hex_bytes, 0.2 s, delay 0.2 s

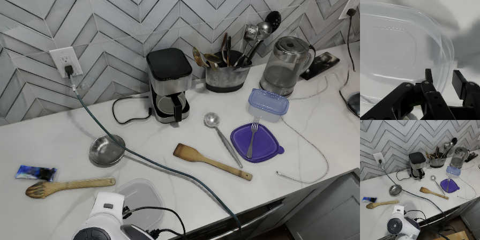R -201 758 213, -17 91 38, -80 10 -59, 33. Camera 801, 1 78 62, 100 -1 0

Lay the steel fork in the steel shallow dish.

7F97FB7818008008009FF
